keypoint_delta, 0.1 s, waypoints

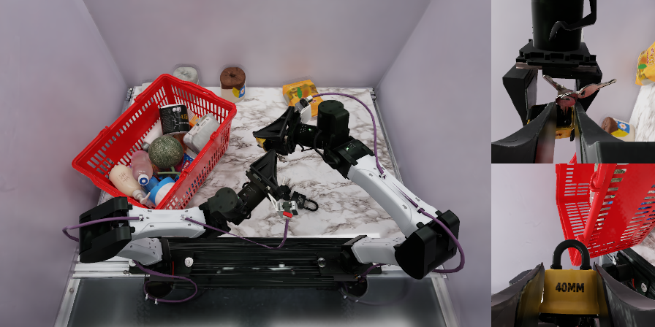R 50 613 426, -88 24 40, 27 96 1, 47. L 82 619 365, 72 -23 66, 32 95 -2, 16. Camera 932, 1 87 49, 100 -1 0

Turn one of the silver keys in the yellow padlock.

R500500501512544499487454498 L495501504492484502502516502
